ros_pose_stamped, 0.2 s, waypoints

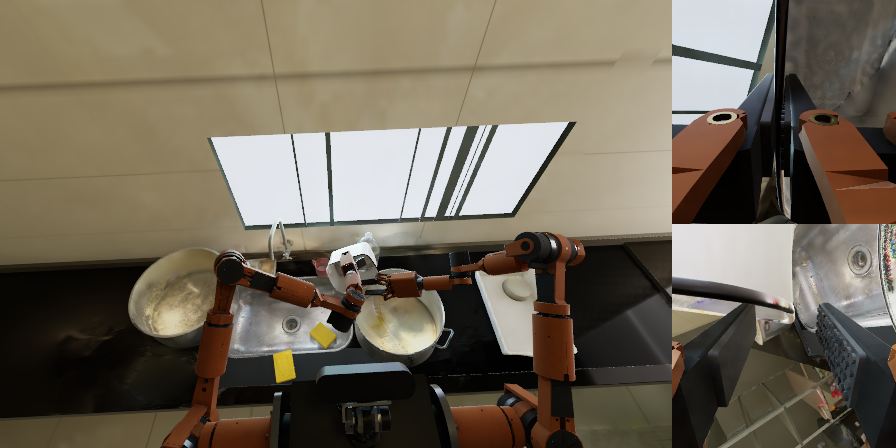R 446 -71 312, 24 85 -47, -40 -35 -84, 38. L 533 -10 390, 80 0 -60, -57 -32 -76, 3. Camera -63 39 1269, 65 -1 -76, -4 -100 -2
right_pose: {position: {x: 0.4458, y: -0.0713, z: 0.3117}, orientation: {x: -0.822, y: 0.241, z: 0.007, w: 0.515}}
right_gripper: {position: 0.0381}
left_pose: {position: {x: 0.5332, y: -0.0098, z: 0.3905}, orientation: {x: -0.727, y: 0.523, z: -0.362, w: 0.260}}
left_gripper: {position: 0.0026}

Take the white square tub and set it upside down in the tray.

right_pose: {position: {x: 0.4518, y: -0.0612, z: 0.3032}, orientation: {x: -0.824, y: 0.240, z: 0.009, w: 0.514}}
right_gripper: {position: 0.0396}
left_pose: {position: {x: 0.5338, y: -0.0081, z: 0.3920}, orientation: {x: -0.725, y: 0.525, z: -0.362, w: 0.259}}
left_gripper: {position: 0.0000}
